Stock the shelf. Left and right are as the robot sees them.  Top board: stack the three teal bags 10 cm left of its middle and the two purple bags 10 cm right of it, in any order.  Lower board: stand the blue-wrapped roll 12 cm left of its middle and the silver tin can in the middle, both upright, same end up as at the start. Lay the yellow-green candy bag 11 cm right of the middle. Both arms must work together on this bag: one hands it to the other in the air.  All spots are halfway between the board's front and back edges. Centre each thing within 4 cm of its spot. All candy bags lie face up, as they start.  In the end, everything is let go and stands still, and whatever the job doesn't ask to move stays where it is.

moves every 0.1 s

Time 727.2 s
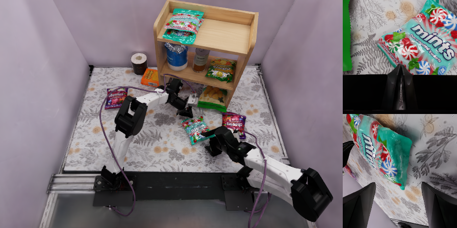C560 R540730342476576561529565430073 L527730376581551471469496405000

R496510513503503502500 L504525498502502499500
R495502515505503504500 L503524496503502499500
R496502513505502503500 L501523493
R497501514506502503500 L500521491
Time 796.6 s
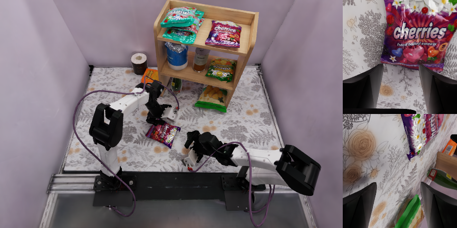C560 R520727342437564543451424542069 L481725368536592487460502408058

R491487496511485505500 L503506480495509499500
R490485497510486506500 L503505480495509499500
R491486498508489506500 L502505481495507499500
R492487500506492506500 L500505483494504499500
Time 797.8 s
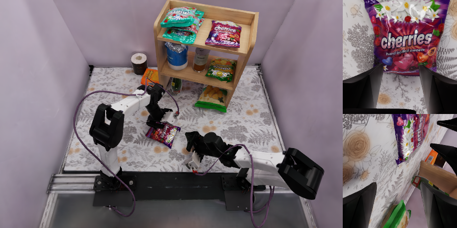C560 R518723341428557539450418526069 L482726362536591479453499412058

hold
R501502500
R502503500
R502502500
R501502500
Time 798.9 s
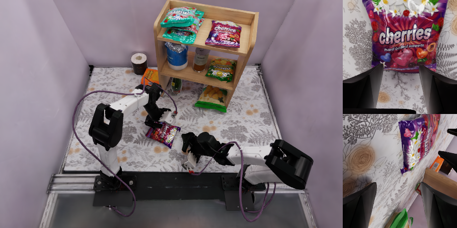C560 R513728342430562536445421528069 L479726363536591479452498412058

R460483518503504506500 L475500504
R462494518503504505500 L481508502
R470507515502504504500 L488516501
R481511512502504504500 L496522499
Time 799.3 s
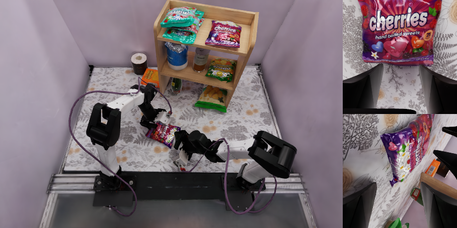C560 R504730346430561537446420528069 L473729363536591477453496412058

R484508511502504504500 L500524502
R484502510502503505500 L502524506503502499500
R487505507500502503500 L503524507503502499500
R487505506 L502520506
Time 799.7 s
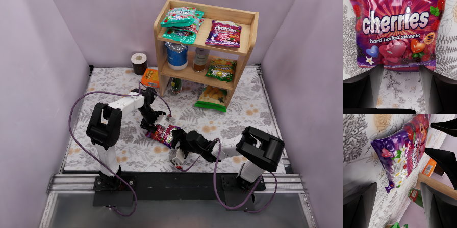C560 R500730349428556541450417525068 L473733363536591479452499412058

R486505506 L502516505
R483506507497502499500 L501514504
R480506509497502498500 L501514502
R476504510497501498500 L501513501
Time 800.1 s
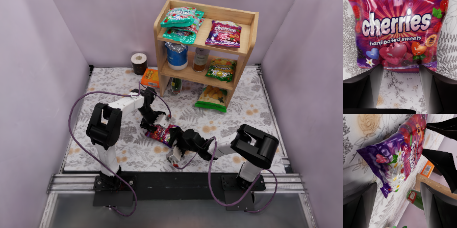C560 R496730352428556542451417526068 L473734364536591481452500412058

R473502510497500498500 L503513499
R481498504498500500492 L503512499
R489494500498500501492 L503510498
R494488497501500505482 L502504497
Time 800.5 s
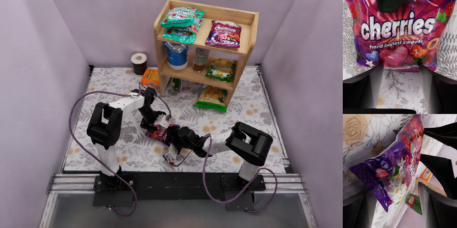C560 R493731354430558541449418527060 L473734364536591480452500412058

R494481497503500510487 L502499497
R494476497506500514479 L502490498
R493469498508500519487 L502481500
R491466500509500520482 L500471500
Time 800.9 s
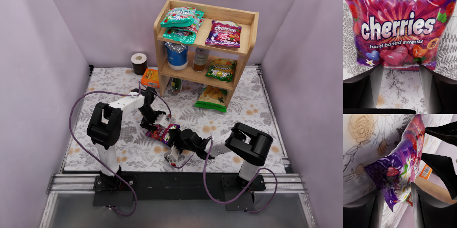C560 R495731353427553543453415524037 L473733364536591480451500413058

R489465501509500520489 L499463501
R490468501507500517466 L496457502
R492475500505500513471 L494454502
R495485498502500508480 L493461500
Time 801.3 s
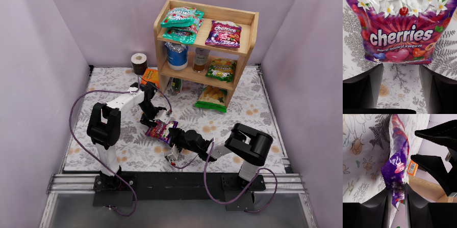C560 R493724353421539546465408518017 L474725365536591478450499413058

R498486497501500506484 L492461499
R498480497501500506484 L490459499
R500471496501500507484 L490458502
R501463496502500508490 L490460504
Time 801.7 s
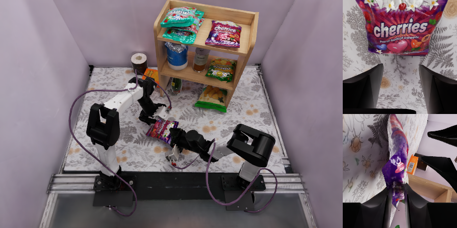C560 R494722353420538546466408517016 L474717365535591477449498414058

R499468496501500507490 L490470501
R497476498501500506490 L491478499
R496486499500500504490 L493482499
R496491499500500504490 L494483501502498500500
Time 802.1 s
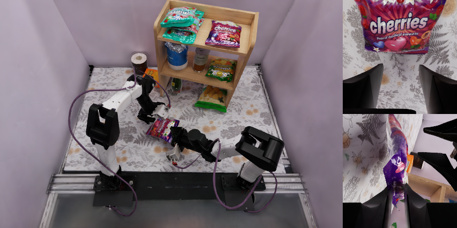C560 R495718352420537547467407517016 L473715365535590475449496414058

R495488499500500504490 L494483502503498500500
R495486500501500505490 L495483503503498499500
R495487500501500505490 L495484503503498499500
R495487500502500505490 L496489502
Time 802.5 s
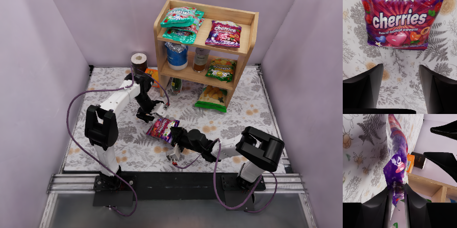C560 R495718352419537547468407518016 L472711366536591478451499413058

R495488500502500504490 L498495500
R496489501502500504490
R497490502502500503490 L500503500
R498492503 L501503501
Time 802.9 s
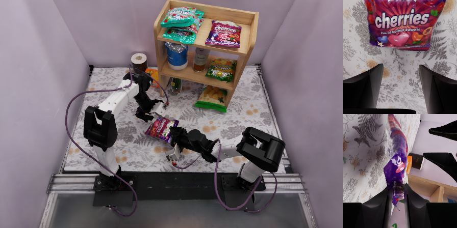C560 R494716351418534546470406517016 L471710365536591479451499413058

R498495502 L501503501
R499497502 L501503501
R499498502 L501503501
R499498502 L500503501
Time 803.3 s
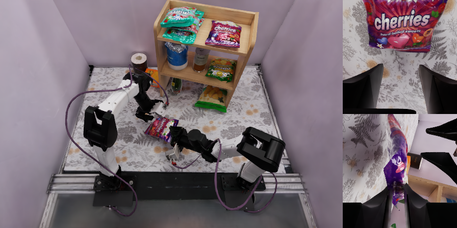C560 R494715352418533547471406516016 L471710365536591479451499413058

R499499502 L500503501
L500503501
R501502501 L500503501
R501502500 L500502501
R501502500 L500502501
R501502500 L500502501
R501503500 L500502501
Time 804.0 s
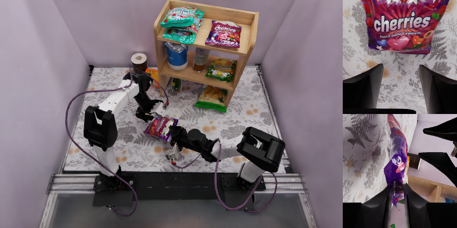C560 R493714352418532547472405516016 L471710365536591478451499413058

R501502500
R501502500
R501502500
R501502500
R502497500501501500490 L496498499501498500500
R504491501501503500490 L492495498501495500500
R508481502502505501490 L485490495501491500500
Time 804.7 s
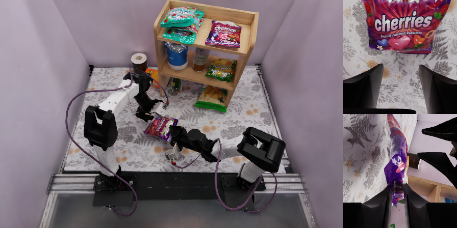C560 R494713352418532547472405516016 L471711366537591479452499412058

R511471504504507502490 L478486492501487500500
R514464505505509502490 L472481487501482499500
R515464505505511501490 L471478486502479499500
R515466505504512500490 L472480485501477499500
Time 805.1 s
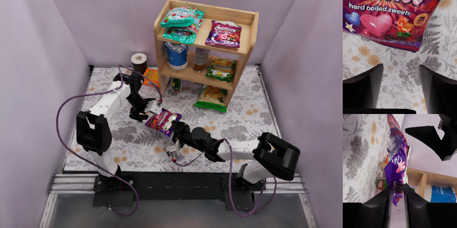C560 R497701353420524555479403511016 L463706364540591486466500406058

R515467505504512500490 L476485486501477498500
R515468505503512499490 L478490486500476498500
R516468505503512499490 L480492487500476498500
R516467505503512499490 L483492489501476497505
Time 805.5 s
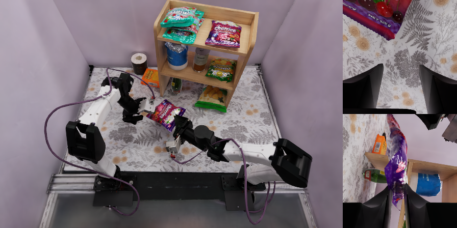C560 R500688354425518563483402508016 L455704361542591495487500401058

R516467504503512500490 L484492490502475497500
R517467504503512500490 L484494491502475497500
R517468504503512499490 L484494491502475497500
R517467504504512499490 L484495493502475497500
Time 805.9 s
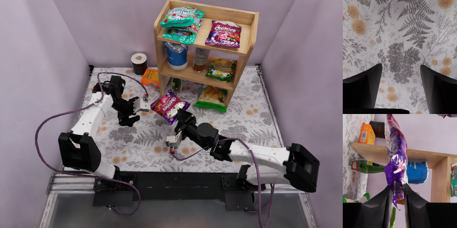C560 R504676355430512571488401505016 L450702358543590506510502401062

R518466504504512499490 L484496493502475497500
R518466503504512500490 L485497493502475497500
R519466502503512500490 L485498493502475497500
R519465502503512500490 L484498494502475498500
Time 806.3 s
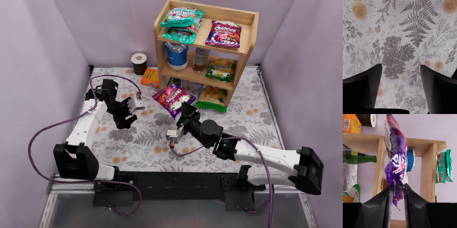C560 R508663355437506577492400501016 L446701356544588516532502405062

R519465502503512499490 L483499495502475498500
R519466502504512499490 L483500496502475499505
R519467502503512499490 L482501496502475499505
R520468502503511499490 L482501496503474500505
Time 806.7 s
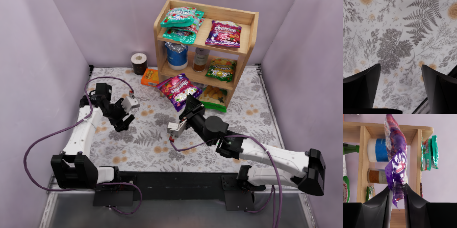C560 R513651356445500583495400497016 L441701354541587526552501414066

R520467502503511499490 L481501496503474500500
R520466501503511499490 L481501496503474500500
R520466501503511499490 L481500497503474500500
R519466500503511499490 L481501497503474500500
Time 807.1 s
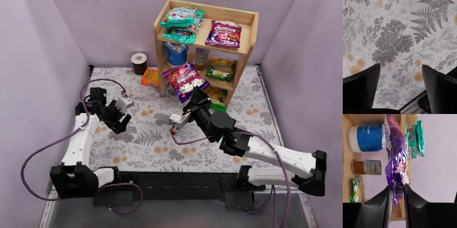C560 R518638356453494588498400492016 L437701352535587535570501428068

R519467500503511499490 L481502497503474500500
R519468500502511499490 L480502497503473500500
R519469501502511499490 L480502497503473500500
R519470502502511498490 L480502498504473500500
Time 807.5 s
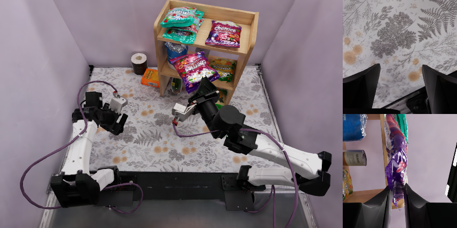C560 R525624356462487592503401487016 L432701350527586543584501446068

R517472504501511497490 L480502498504473500500
R516474506501511496490 L479502498504473500500
R515475507500511496490 L479502498504473500500
R514478508500511496490 L479502498504474500500
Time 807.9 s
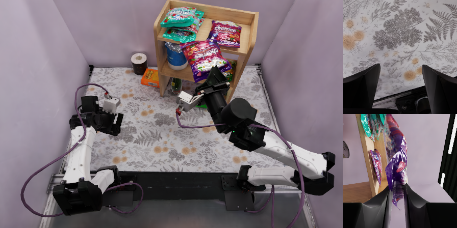C560 R531611356471482594506402483016 L428702348518585549594500466068

R513481509500510495490 L480502498504476500500
R509488508499509495490 L483502500504480500500
R505493507499507494490 L485502501504483501500
R501496507498506494490 L488502501504486501500
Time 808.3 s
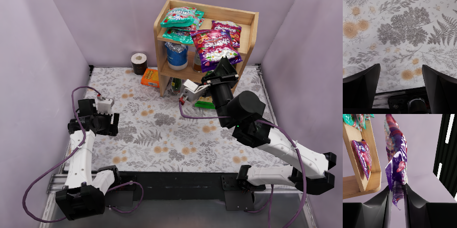C560 R536603356479479596507402480016 L425702346511585552598499482068

R500498508498505493490 L488501502504487501500
R500498508498505494490 L489500502504488502500
R498501507498504494490 L490500503504490502500
R497502506497503494490 L490501502503491502500
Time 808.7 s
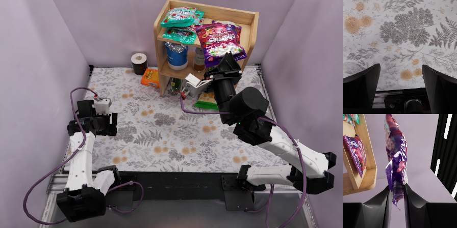C560 R538600357484477596507403478016 L423702346507585553599498489068

R496503506497503494490 L491501502503492502500
R496502507497503494490 L490501502503492502500
R497503507498503494490 L491501502504492502500
R495506507497502493490 L491501502504493502500
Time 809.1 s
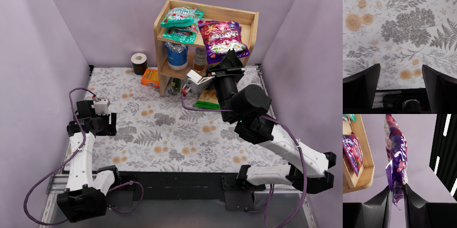C560 R540597357486477596507403478016 L422702345506585553600498493068

R493508507497502493490 L492501503504494503500
R492508506497501494490 L493500503503495503500
R491509506497501494490 L493501504503496503500
R491510506497501494490 L494501504503496502500
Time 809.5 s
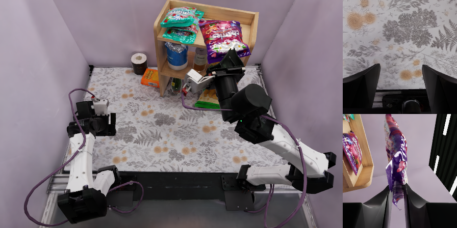C560 R540597357487477596507403478015 L422702345504584554600498496068

R491510506497500494490 L495500503503497502500
R492509506497500494490 L496499503502498502500
R495507504498500495490 L497499502
R498502502
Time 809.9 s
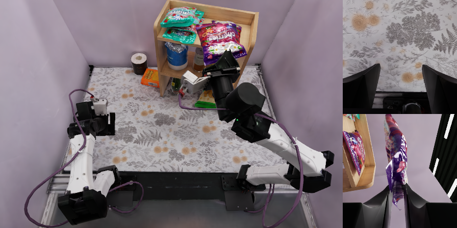C560 R538600359486481597501402481015 L420702346501583556600500498068

R499499500
R500498499
R500498499
R500498499
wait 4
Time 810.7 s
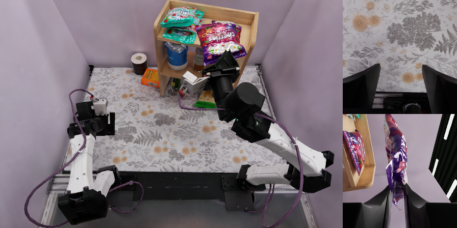C560 R538600359486481597500402481015 L420702346500583556600501498068

hold
hold
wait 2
R506497509497504501490
R512494518494507501490
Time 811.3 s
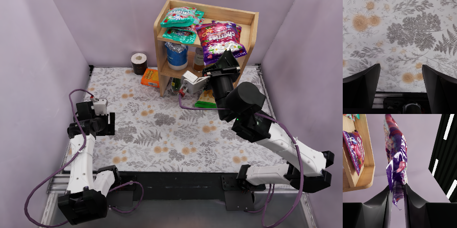C560 R539598359487481597501402481015 L420702346500583556600501498068

R514495532493513500490
R509505542492517499490
R500516537492513497490
R497526539490514497490
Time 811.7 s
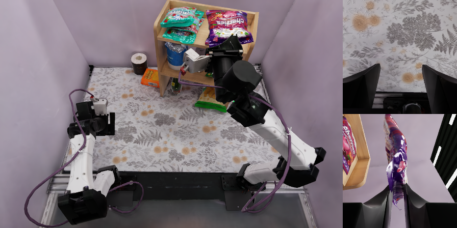C560 R542595370501484599499401484015 L420702346501583556600501498068

R503528538489515498490
R509520532491516501490
R513521534490518502490
R512524535489519502490
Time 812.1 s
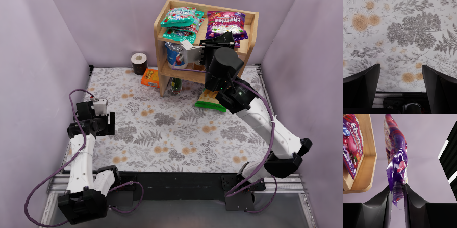C560 R543599381513491599497400491015 L420702346501583556600501498068

R511523533490517502490
R512529536489519502490
R512532536488519502490
R512526529490517502490
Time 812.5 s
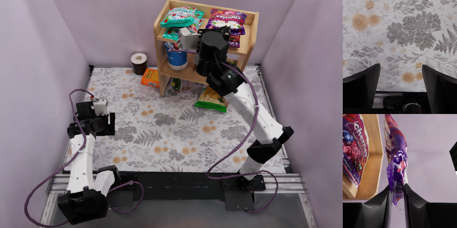C560 R545603393527499596500400499015 L420702346501583556600501498068

R513529523491513501490
R514531517492509500490
R513528511495507500490
R511526510497505500490
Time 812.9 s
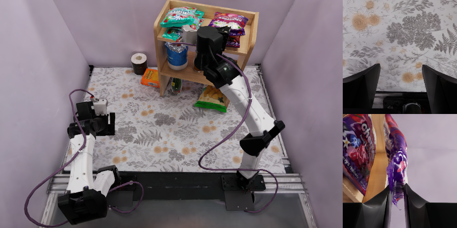C560 R548609399534504594500400504015 L420702346501583556600501498068

R505527507497504499490
R505517501499503501490
R508503495502503503540
R509500493501503503540
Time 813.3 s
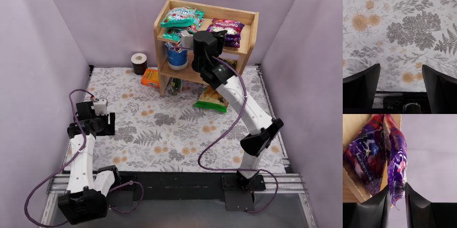C560 R547615402534506594498400507036 L420702346501583556600501498068

R509500494501503502537
R508502495500503502504
R508502495500503502500
R508502494500503501500
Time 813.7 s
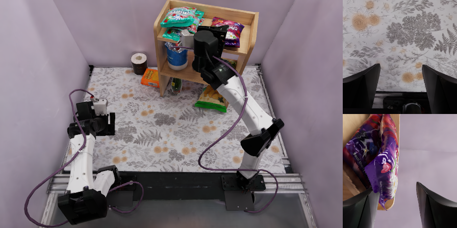C560 R547615402534506594499400506056 L420702346501583556600500498068

R508503495
R506502495
R504506497
R502513498
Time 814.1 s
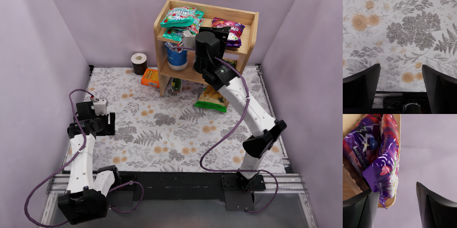C560 R549616401535506593500400506056 L420702346501583556600500498068

R500514497500502500505
R499509494500501500505
R497502492501501501506
R496501489
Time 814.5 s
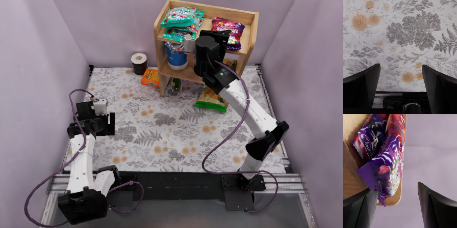C560 R550618399537506593500400507061 L420702346501583556600500498068

R495506490501501500509
R492513491500500500508
R492516494499500499514
R493516496499500499509
